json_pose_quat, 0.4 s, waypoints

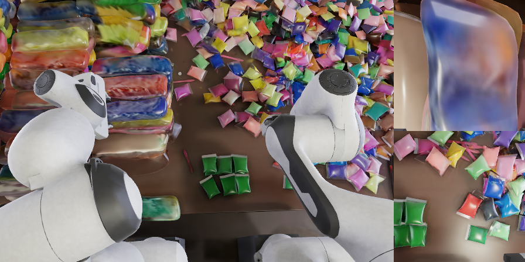R 326 -216 309, -1 -1 -100, 2 -100 1, 78. L 463 353 202, 16 -24 -96, 98 12 13, 78. Camera 47 54 1066, 37 1 -93, -2 -100 -2
{"right": {"position": [0.326, -0.216, 0.309], "rotation": [0.005, 1.000, 0.010, -0.003], "gripper": 0.078}, "left": {"position": [0.463, 0.353, 0.202], "rotation": [0.142, 0.661, 0.736, -0.037], "gripper": 0.078}}

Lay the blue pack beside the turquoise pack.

{"left": {"position": [0.469, 0.348, 0.181], "rotation": [0.144, 0.662, 0.735, -0.035]}}
